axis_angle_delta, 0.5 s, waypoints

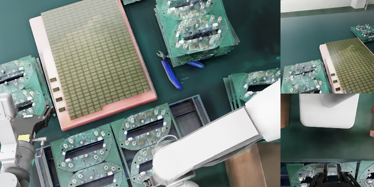R 222 -43 69, -1 8 -100, -6 99 8, 20. L 468 209 171, 81 -13 -58, -16 -99 0, 70. Camera 172 19 992, 30 -9 -95, -28 -96 0

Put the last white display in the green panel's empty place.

right position: 1.9 -0.6 4.2; rotation: -0.98 -0.12 0.16 1.0; gripper: 2.0
